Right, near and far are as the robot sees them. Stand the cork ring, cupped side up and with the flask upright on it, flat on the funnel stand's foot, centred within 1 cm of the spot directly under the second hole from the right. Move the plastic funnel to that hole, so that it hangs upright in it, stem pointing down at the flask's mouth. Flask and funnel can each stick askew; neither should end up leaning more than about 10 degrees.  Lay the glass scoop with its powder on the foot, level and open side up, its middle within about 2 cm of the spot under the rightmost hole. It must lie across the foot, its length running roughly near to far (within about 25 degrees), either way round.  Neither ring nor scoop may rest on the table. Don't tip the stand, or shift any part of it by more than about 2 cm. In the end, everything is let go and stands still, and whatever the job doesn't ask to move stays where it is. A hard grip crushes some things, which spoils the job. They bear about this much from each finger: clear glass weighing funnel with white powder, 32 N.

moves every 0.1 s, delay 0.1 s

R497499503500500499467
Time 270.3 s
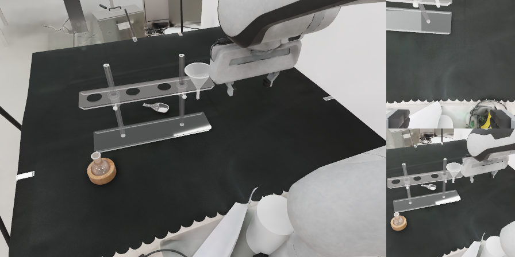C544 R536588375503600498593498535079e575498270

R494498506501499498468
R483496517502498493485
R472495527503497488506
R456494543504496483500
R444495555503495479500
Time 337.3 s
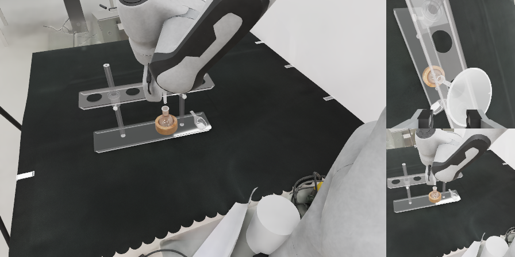C544 R480599404503588546503453588033e552494314

hold
hold
hold
hold
hold
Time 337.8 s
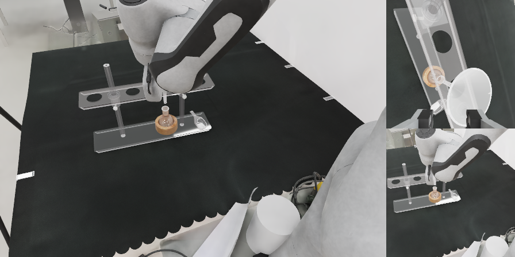C544 R479599404503588546503453588033e552494313

hold
hold
hold
hold
hold
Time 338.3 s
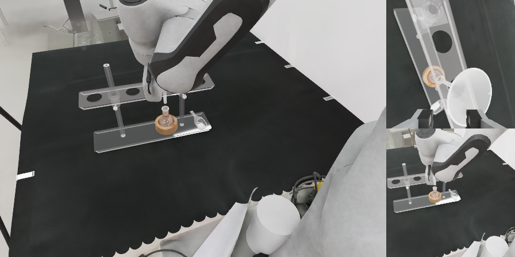C544 R479599404503588546503453588033e552494313

done
